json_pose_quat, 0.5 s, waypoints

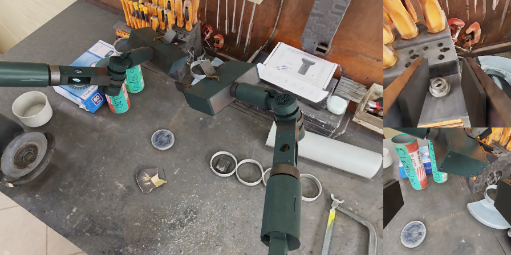R 675 32 228, 24 85 -47, 96 -27 0, 80. L 834 187 153, 90 1 -43, -9 -98 -20, 26. Camera 214 -255 813, 47 30 -83, 53 -84 0
{"right": {"position": [0.675, 0.032, 0.228], "rotation": [0.311, -0.683, -0.517, -0.412], "gripper": 0.080}, "left": {"position": [0.834, 0.187, 0.153], "rotation": [0.063, -0.842, 0.091, -0.528], "gripper": 0.026}}

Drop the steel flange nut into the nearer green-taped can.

{"left": {"position": [0.833, 0.189, 0.153], "rotation": [0.066, -0.844, 0.091, -0.525]}}
